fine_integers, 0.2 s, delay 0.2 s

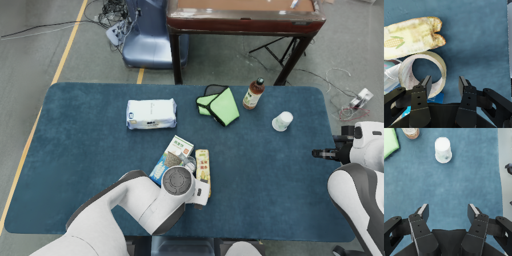R 354 -496 263, 32 0 -95, -4 -100 -2, 61. L 245 -22 94, 0 0 -100, -97 24 0, 43. Camera 174 -60 918, 38 0 -92, 0 -100 0
35404,-49643,26326,-30882,714,-5040,6103,24523,-2200,9382,-19383,24716,55,4270

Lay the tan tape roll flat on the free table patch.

35742,-50495,25827,-31032,56,-4987,6100,24446,-2219,9158,-19414,24737,103,4266
